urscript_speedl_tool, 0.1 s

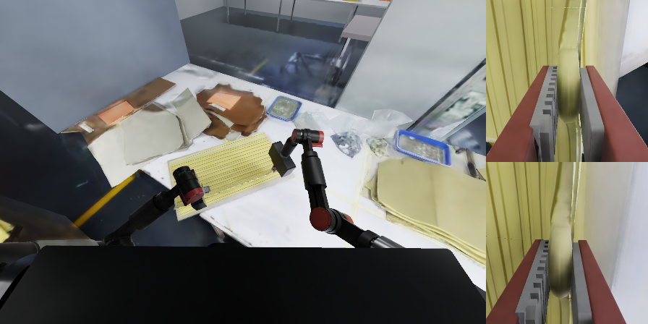R 164 683 445, -8 98 16, 38 18 -91, 9. L -198 682 294, -6 98 17, 38 18 -91, 9. Base. Camera 786, 0 81 59, 100 0 0

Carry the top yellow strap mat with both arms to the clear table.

speedl(in_tool([-0.002, -0.023, -0.043, 0.15, 0.00, 0.00]), a=5) # right
rq_move(243) # right
speedl(in_tool([-0.003, -0.023, -0.041, 0.21, 0.01, 0.02]), a=5) # left
rq_move(244) # left
set_base([0.000, 0.000, 0.00])
